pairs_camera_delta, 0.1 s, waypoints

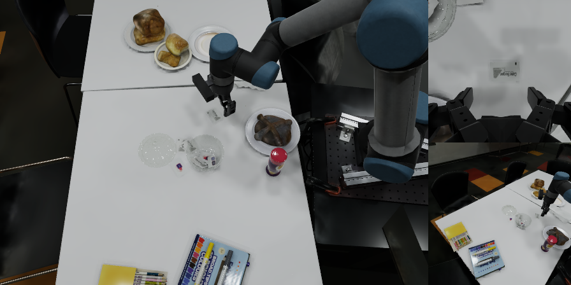R 22 -128 1178, -1 45 89, -50 -77 39, 75. Camera 1060, 0 -46 -89

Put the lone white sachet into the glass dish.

position x=-23 y=+4 z=+9 rotation rx=-0.1 ry=-0.2 rz=-0.6 grip=+1
